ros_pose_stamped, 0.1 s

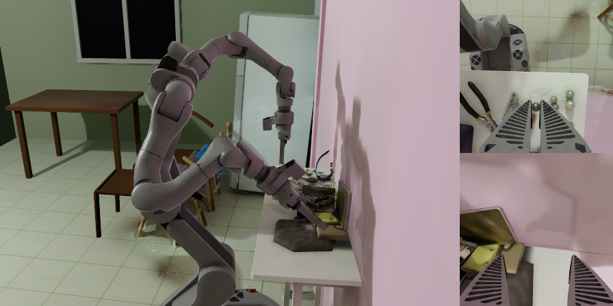R 324 -314 142, 77 3 -63, 3 -100 -2, 119. L 278 334 88, -1 1 -100, 13 99 1, 15. Base. Camera 27 -1571 821, 0 94 -34, 100 -1 0
right_pose: {position: {x: 0.3236, y: -0.3138, z: 0.1419}, orientation: {x: -0.904, y: -0.008, z: -0.428, w: 0.015}}
right_gripper: {position: 0.1189}
left_pose: {position: {x: 0.2782, y: 0.3341, z: 0.0880}, orientation: {x: -0.063, y: -0.998, z: -0.003, w: 0.003}}
left_gripper: {position: 0.0150}
base: {forward: 0.0000, left: 0.0000, turn_left: 0.000}

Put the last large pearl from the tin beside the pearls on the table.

right_pose: {position: {x: 0.3237, y: -0.3138, z: 0.1419}, orientation: {x: -0.904, y: -0.009, z: -0.428, w: 0.015}}
left_pose: {position: {x: 0.2771, y: 0.3615, z: 0.0792}, orientation: {x: -0.018, y: -1.000, z: 0.000, w: -0.002}}
left_gripper: {position: 0.0105}
base: {forward: 0.0000, left: 0.0001, turn_left: 0.000}
